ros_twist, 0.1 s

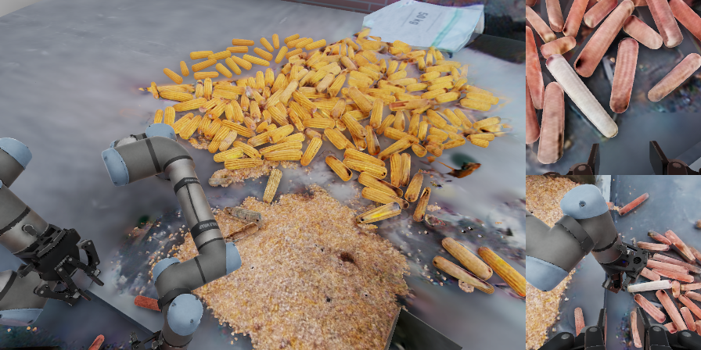R 369 -374 424, 48 -2 -88, -3 -100 1, 33. L 487 -414 88, -25 -31 -92, -83 55 4, 52. Camera 833 -496 1114, -28 62 -73, 91 41 0

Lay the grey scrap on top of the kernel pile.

right_twist: {linear: {x: 0.000, y: 0.000, z: 0.000}, angular: {x: 0.00, y: 0.00, z: 0.00}}
right_gripper: {position: 0.033}
left_twist: {linear: {x: 0.156, y: 0.330, z: 0.120}, angular: {x: 0.17, y: 0.06, z: 0.76}}
left_gripper: {position: 0.052}
